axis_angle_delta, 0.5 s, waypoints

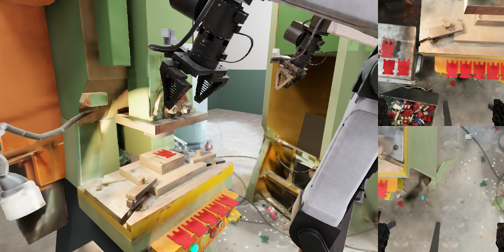R 271 -270 310, 47 1 -88, 1 -100 -1, 94. L 273 282 316, 50 3 -87, 4 -100 -1, 94. Camera -42 617 384, 65 -71 -26, -74 -67 0

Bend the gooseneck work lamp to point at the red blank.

left position: 0.4 4.3 -3.1; rotation: -0.24 -0.97 -0.04 8.6
